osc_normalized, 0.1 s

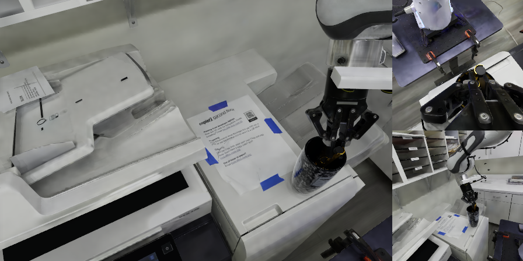R 348 -67 173, -50 32 -80, 56 83 -1, 14. Camera 235 333 692, 48 -30 -82, -53 -85 0

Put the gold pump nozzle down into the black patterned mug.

[0.002, 0.000, -0.005, 0.000, 0.000, 0.000, 1.00]
